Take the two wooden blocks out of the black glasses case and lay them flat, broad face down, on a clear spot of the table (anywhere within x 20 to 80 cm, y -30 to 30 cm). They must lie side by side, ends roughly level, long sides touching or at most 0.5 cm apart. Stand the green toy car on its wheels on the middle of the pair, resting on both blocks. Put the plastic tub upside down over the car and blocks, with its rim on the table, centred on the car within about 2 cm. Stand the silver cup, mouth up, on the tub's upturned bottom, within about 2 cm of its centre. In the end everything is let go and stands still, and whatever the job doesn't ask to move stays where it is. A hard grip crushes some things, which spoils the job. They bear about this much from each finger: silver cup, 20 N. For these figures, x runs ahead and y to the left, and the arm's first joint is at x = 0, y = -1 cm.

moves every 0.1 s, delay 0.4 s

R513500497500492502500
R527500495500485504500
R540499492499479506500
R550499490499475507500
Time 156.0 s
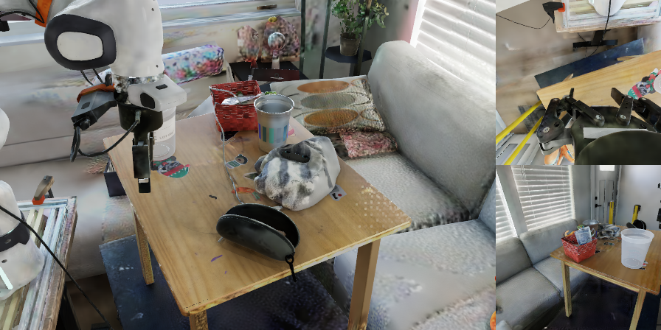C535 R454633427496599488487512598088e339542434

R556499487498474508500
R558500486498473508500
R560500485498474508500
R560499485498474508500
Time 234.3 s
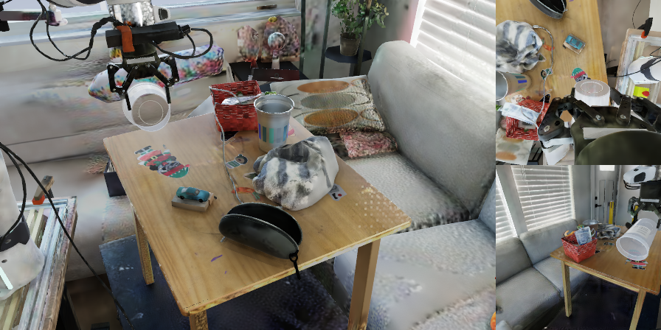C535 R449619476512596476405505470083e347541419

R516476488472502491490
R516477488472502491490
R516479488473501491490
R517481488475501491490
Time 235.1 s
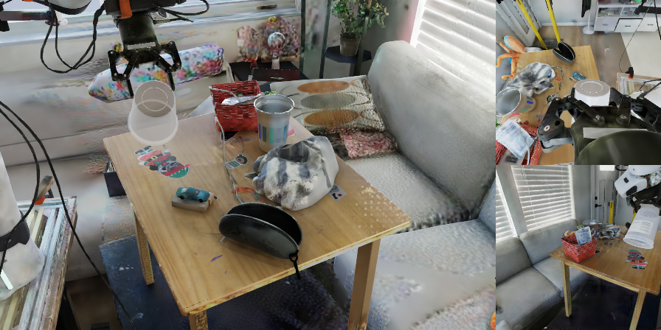C535 R454608468528570434407503464083e353539430

R529500465474501490490
R525503469479501492490
R523504470481501492490
R521503473483500492490
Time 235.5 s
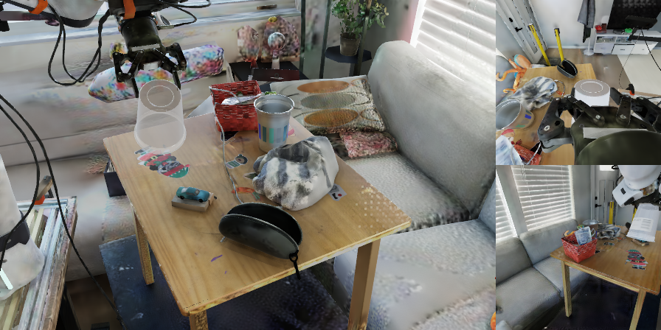C535 R459604462534551421407502462083e356538434

R520501476484500492490
R518501479486500493490
R514500485489500494490
R511502489491500495490
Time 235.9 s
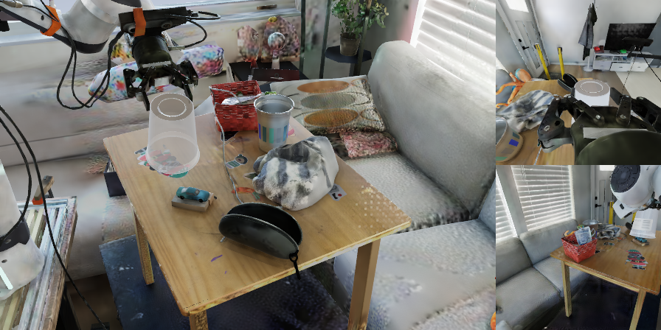C535 R466606452536533413408500462083e361537438

R509503492493500496490
R509504493494500496490
R509504494494501496490
R509504494494501496490
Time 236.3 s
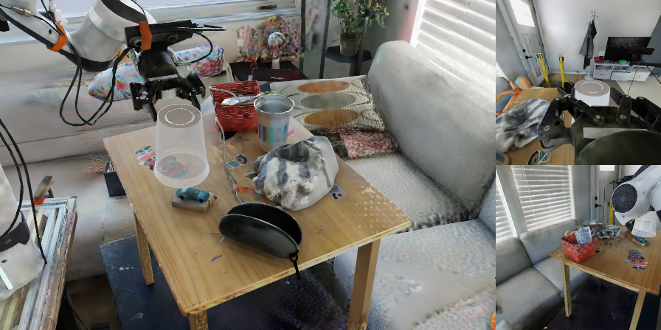C535 R470608446538521410408499461083e363537440

R509505494494501496490
R509505495495500496490
R508502496496500496490
R507500498496500496490
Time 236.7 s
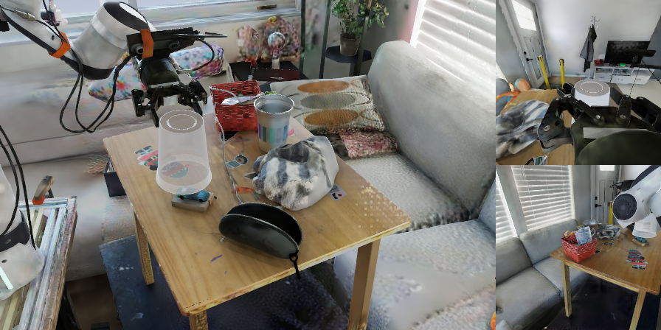C535 R471609444539517409408498460083e365537441

R506498499497500496490
R506497499497501497490
R505497499498501497490
R505497499498501497490
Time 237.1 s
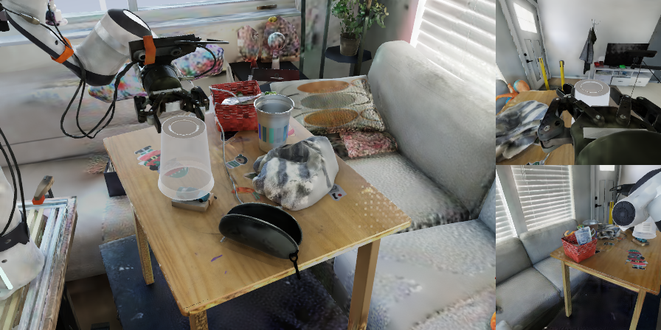C535 R472611443539515409408498460083e367537442

R505498500498501497490
R504498501
R503499503
R502499503
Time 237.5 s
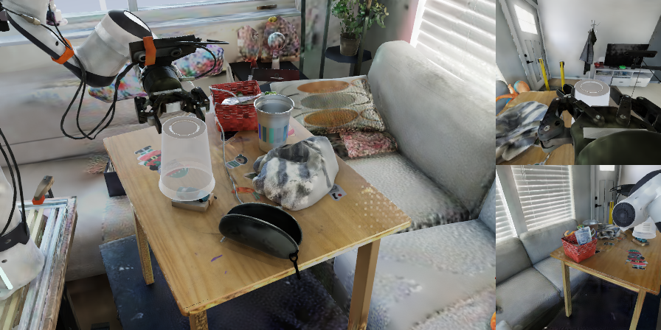C535 R472611442539514409408499460083e368537442

R501499503
hold
hold
hold
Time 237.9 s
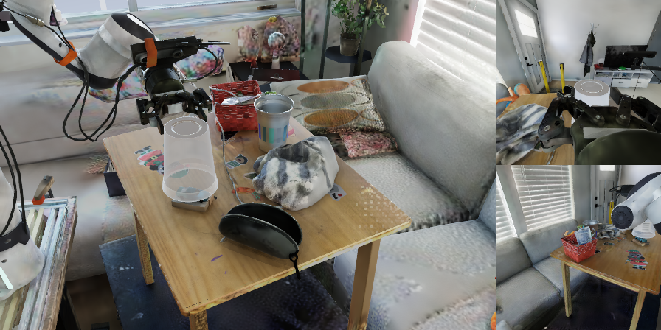C535 R473611442539511409408500461083e369538443

hold
hold
hold
hold
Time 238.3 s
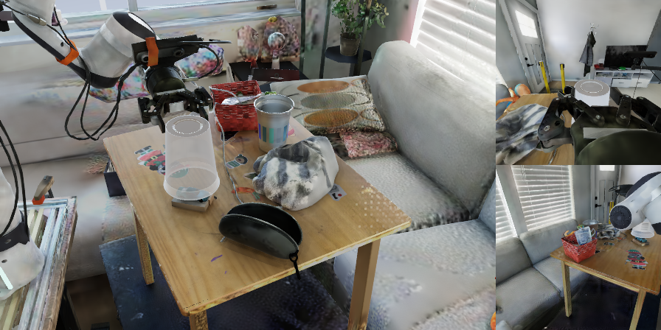C535 R473611443539511408408500461083e370538444

R498507499
R497514499
R496520499501500499490
R496525498
R496525499
R497524499
R498522500
R499520500
R499518500
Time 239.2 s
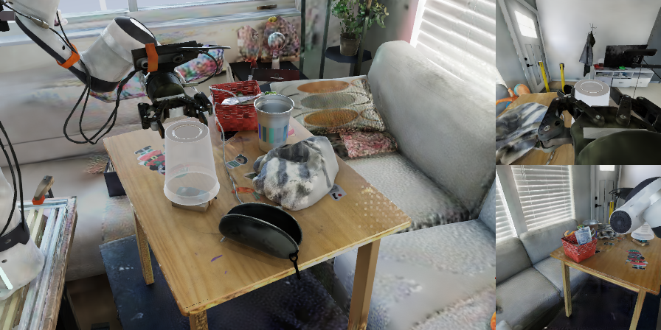C535 R473615442539510408408501461083e372538445

R499517500
R499517500
R499517500
R499515500
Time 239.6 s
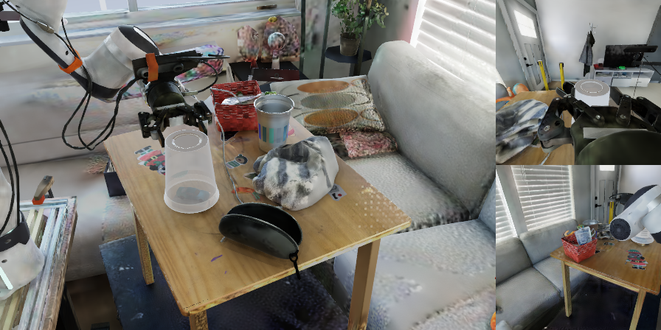C535 R472619442538510408408501462083e375538446

R499512500
R500509500
R500507500
R500506500
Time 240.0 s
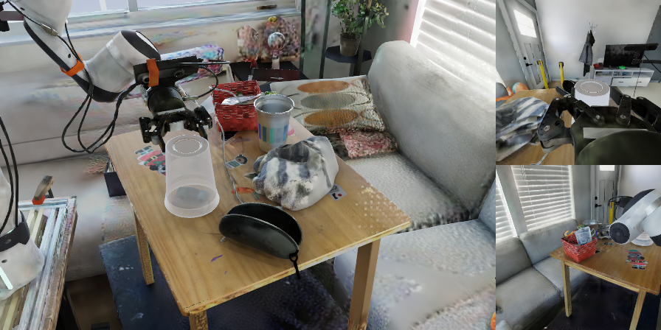C535 R472622442538510408408501462083e377539447

R499505500
R499504499
R498503499
R498503499
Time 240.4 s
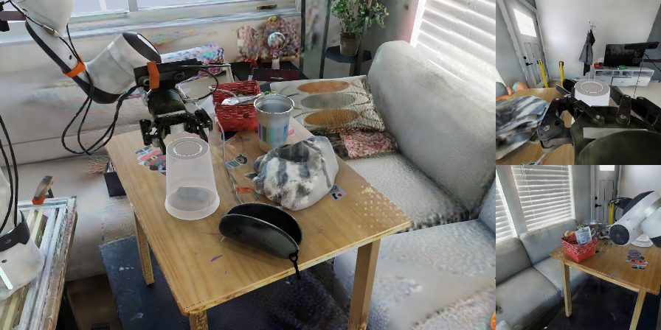C535 R473624442538510408408501462083e378539448

R499501500
R500500500
R501500500500500500514
R501500500500500500505
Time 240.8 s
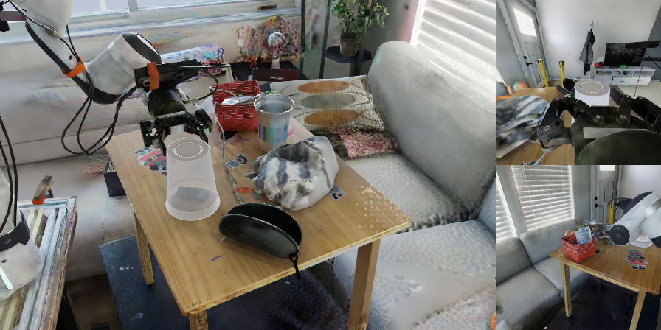C535 R473624442539511408408502461083e378539448

R501500501500500500505
hold
R500497500
R500497500
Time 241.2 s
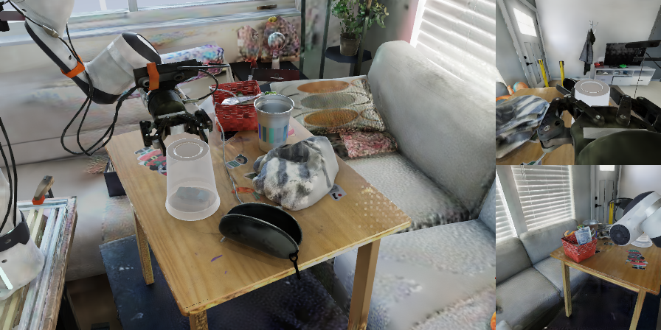C535 R473624442539511408408502461085e377539448

R500497500
R500497500
R500497500
R500497500
R498497506
R496497511
R493493520501504499500
R490491528503507499500
R491491526505511499500
R495493522506514499500
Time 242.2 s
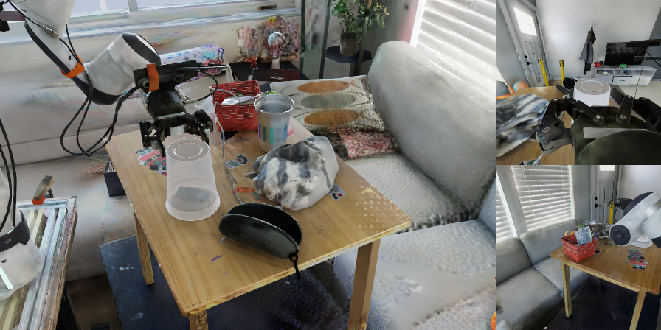C535 R473625443539511409408502461088e377539448

R499495516508517498500
R502497513510520498500
R504497512511523497500
R505497510512525497500
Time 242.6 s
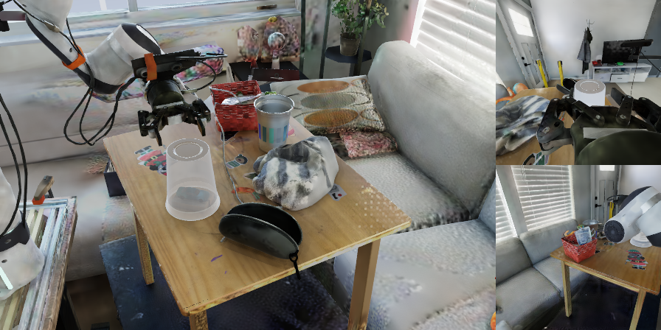C535 R470621448535513407406505466088e378539449

R506496510513526497500
R506497510513526497500
R507496511513526497500
R507496512513526497500
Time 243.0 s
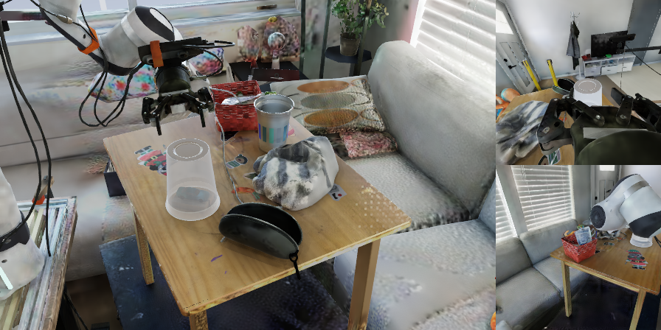C535 R469618452519521404402511483088e383540451

R507496513513525497500
R508496513512525497500
R508497514512524497500
R509497514511523497500
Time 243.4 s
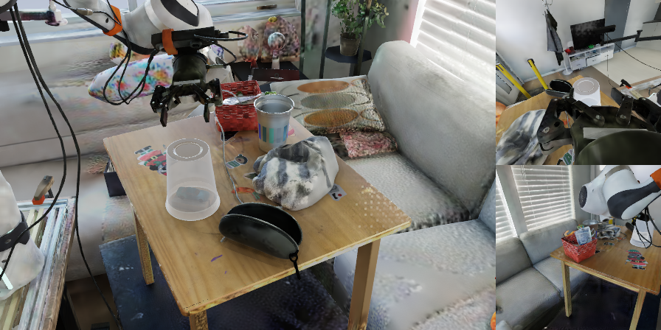C535 R471616453497534406402516508088e389542452

R510497515512524497500
R511497515512524497500
R513497516513525497500
R515496516513525497500
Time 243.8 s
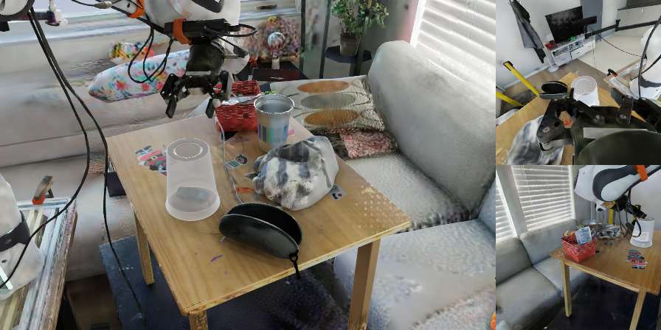C535 R472614455478546414407518533088e396545453

R518497517513526497500
R520497518513526497500
R522499519513526497500
R523500519512526498500
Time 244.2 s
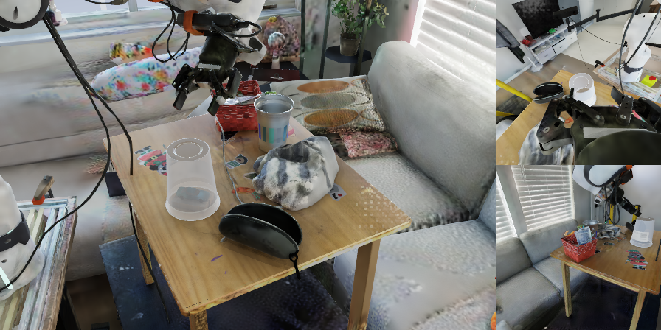C535 R474612457463557427418516555088e402547453

R524502518511526498500
R525503517509526499500
R526504516508526500500
R526505516506526500500
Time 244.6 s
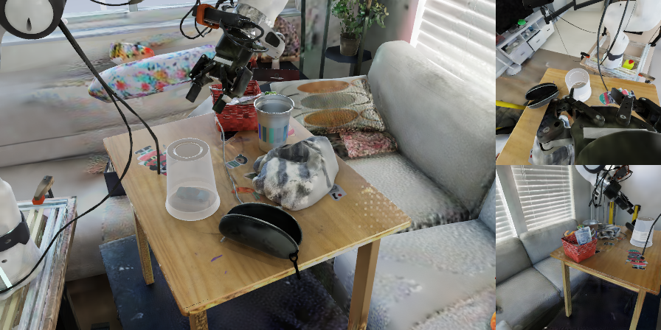C535 R478611461449568447435511575088e409551452

R526506515505525501500
R525507514504524501500
R525507513504523502500
R525508513503523502500
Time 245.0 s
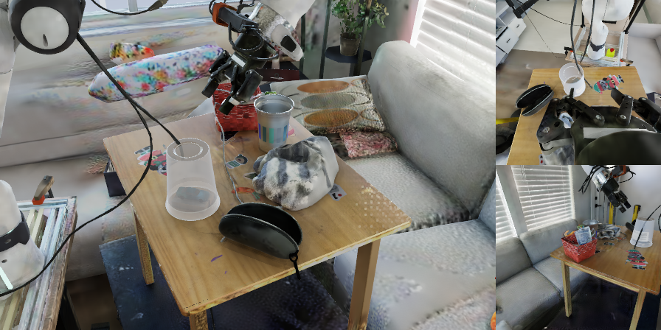C535 R484612463440573468457504590088e417557450

R525508512503524502500
R526509511502525502500
R526510510502525503500
R526510510501526504500
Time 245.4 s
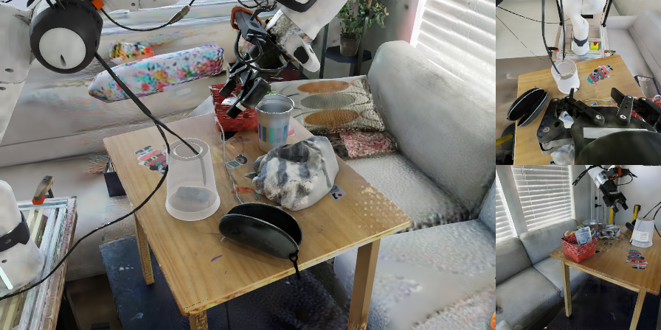C535 R490614466434574488481499598088e426564448

R526511510501526504500
R526512510501526504500
R526513510501526504500
R528513511501526503500
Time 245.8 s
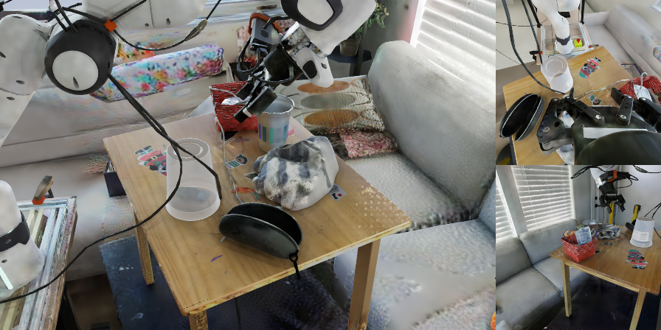C535 R497616468432573508507496600088e432572444

R528513511500527502500
R527513511500527503500
R524513511501527503500
R522513511501527504500
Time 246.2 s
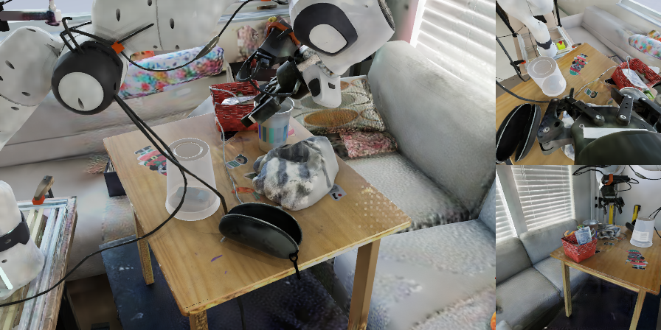C535 R503619469434570527533495594088e437577439

R518511511501527504500
R515509511501526505500
R511509511501525504500
R508509512501524504500
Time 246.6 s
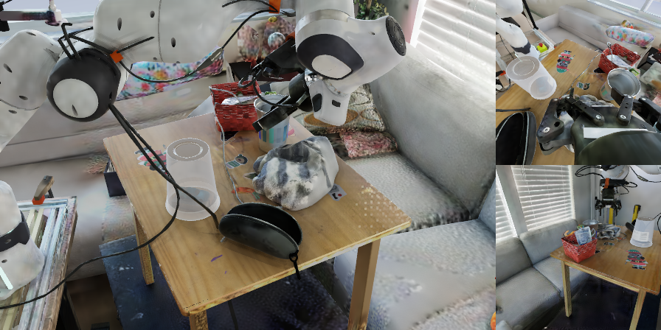C535 R513623471442568545557494582088e437578435

R505512514501525504500
R503514516501527505500
R498517518501527505500
R494518519501525504500
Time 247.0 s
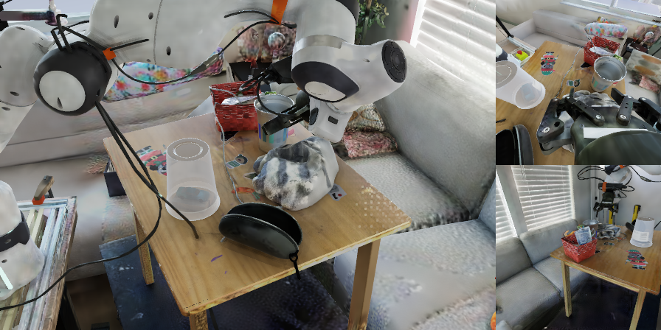C535 R520627473453565559576495565088e434574433

R490516518500521504500
R488514516500518503500
R488511514499515502500
R489509511499512502500
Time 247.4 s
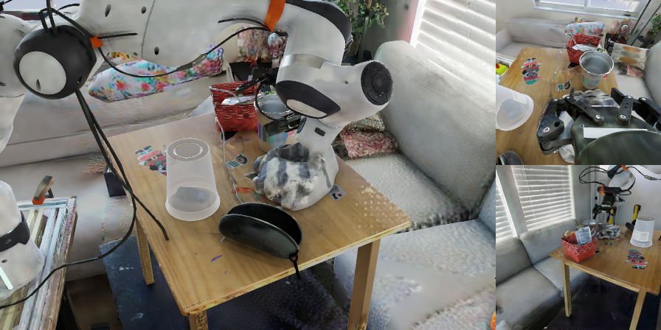C535 R524631477467563571590497544088e429566433

R490507509499511502500
R491507508500510501500
R493507508500509501500
R493507508500509501500
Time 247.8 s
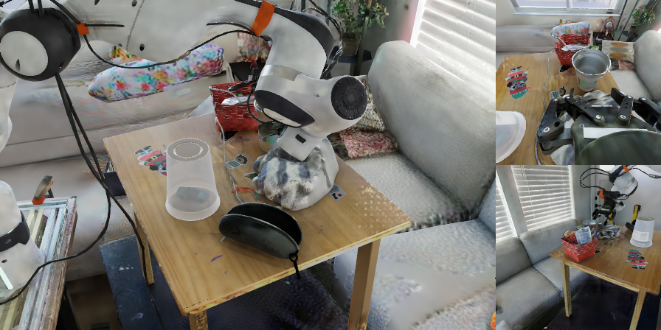C535 R523635482477561576596499529088e423560434

R494505506499507501500
R495503504499505501500
R495501502499504500500
R497500502499503500500
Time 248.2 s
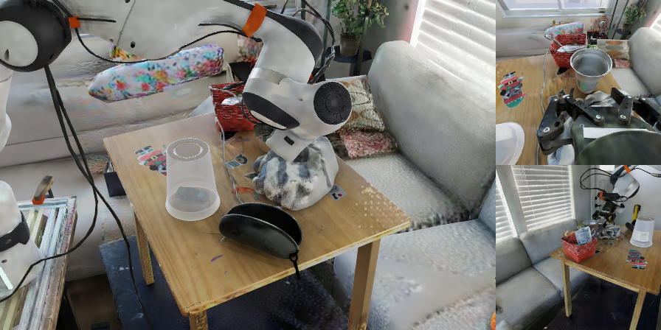C535 R522638484483561578598500522088e420557435

R497500501
R497500502
R497500502
R498500502
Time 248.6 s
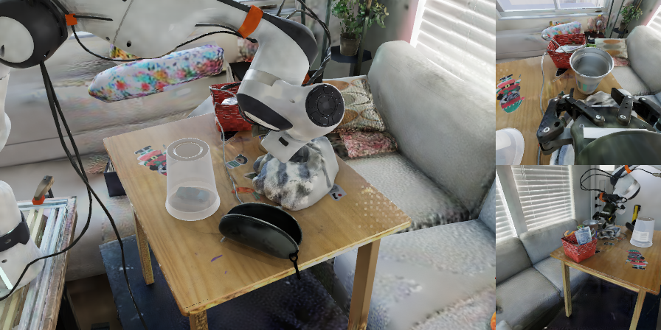C535 R522639485485561578598500519088e418556436

hold
hold
hold
hold
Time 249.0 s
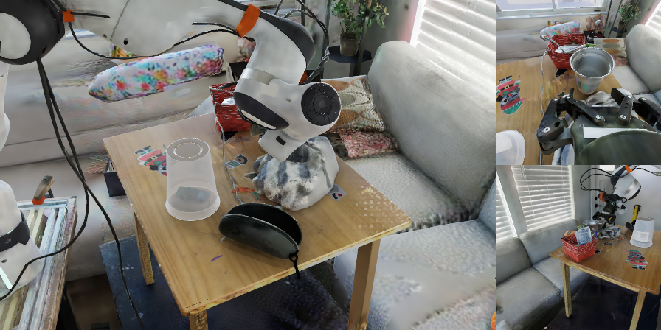C535 R521639485486561578599500517088e417555436

hold
hold
hold
R499505507
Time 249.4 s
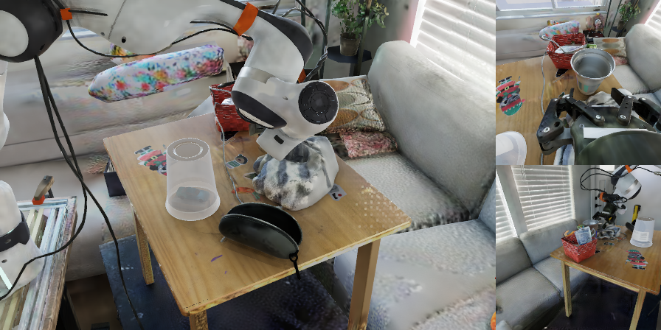C535 R521638485487561578599501516088e416554437

R497509515
R497511518
R496512518
R497511516
R498510513
R499510511
R500510511
R500510512
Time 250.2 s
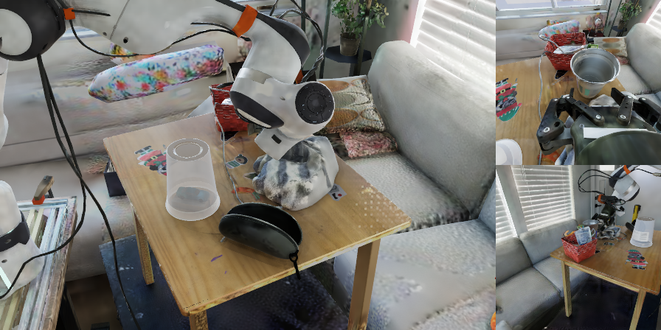C535 R520641490487561578599501516088e416554438

R500511512
R501509510
R501509509
R501509509
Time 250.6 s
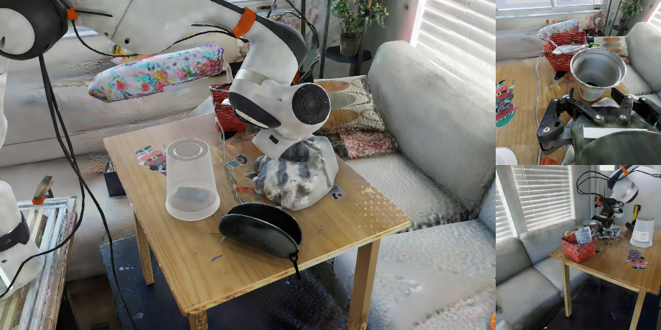C535 R519643492487562578599501516088e416554439

R501508508
R501509509
R501509510
R502509510
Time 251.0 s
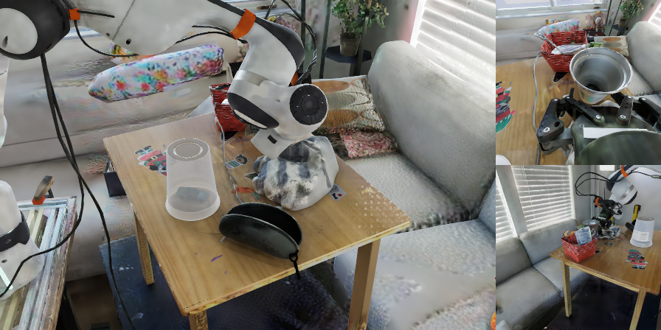C535 R518645495487562578599501515088e416554440

R502508508
R502506505
R502505503
R503504503
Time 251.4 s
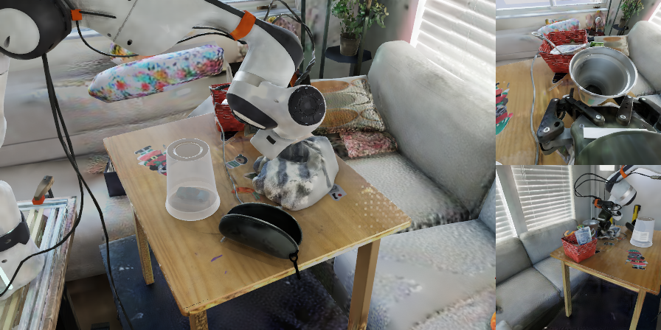C535 R518646497487562578599502515088e417555440

R503504503
R503503502
R502502501
R503501500
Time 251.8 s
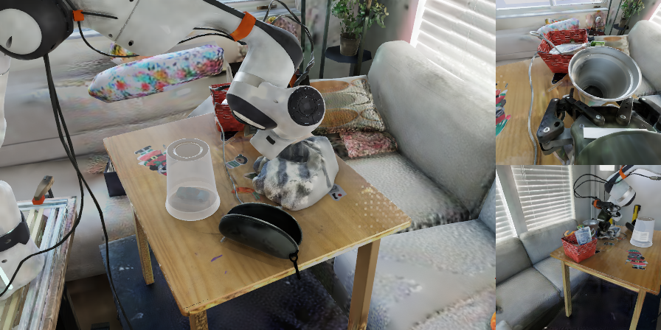C535 R518647498487562578599502515088e417555441

R503499499
R503498499
R502498499
hold
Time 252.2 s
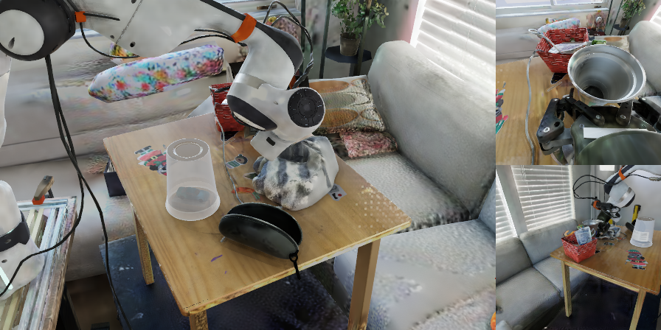C535 R518648498487562578599501516088e417555441

hold
hold
hold
R499500500500500501495
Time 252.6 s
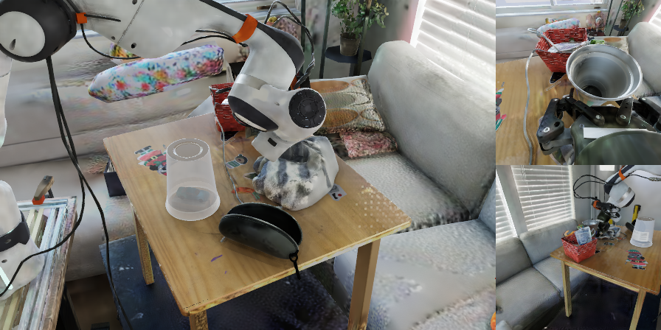C535 R519648498487561578599500516088e418556441

R499500500500500501495
hold
hold
hold
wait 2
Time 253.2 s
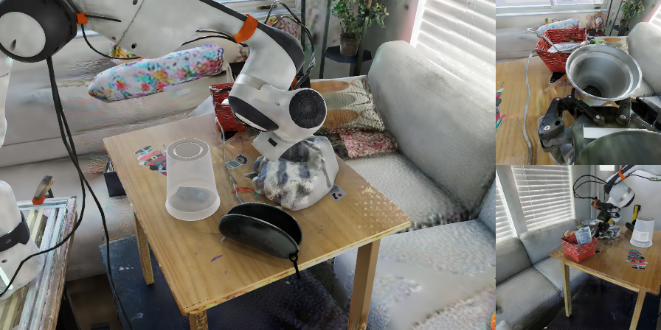C535 R519648498487561578599500516083e418556441

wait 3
R500495500
R500489500
R500484500
R499481499
R498474493
R496468487
R495457476
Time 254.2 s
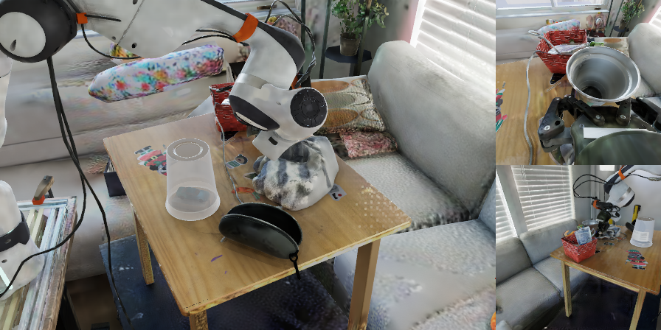C535 R519647499486561578599501517083e418556440

R493449466
R489445460
R485445458
R475447460497500500500
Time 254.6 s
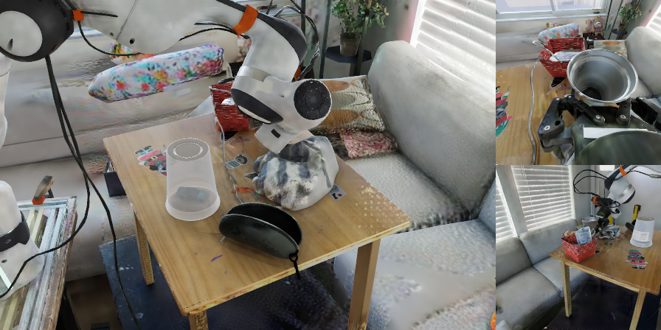C535 R520640498487559579599501516083e417555440

R467449462497500500500
R458452464497500500500
R451454464497500500500
R446459464497500500500
